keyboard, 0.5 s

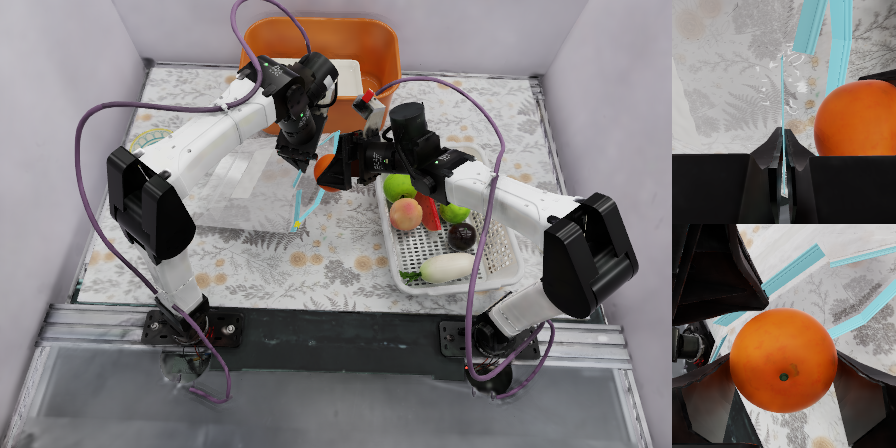R 7 670 460, -85 41 34, 53 55 65, 73. L -51 667 477, 14 95 29, 94 -4 -33, 1. Camera 853, 2 89 46, 100 -2 0

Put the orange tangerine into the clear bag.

R> a28 f39 w8 x40 L> a1 r1 w1 x1
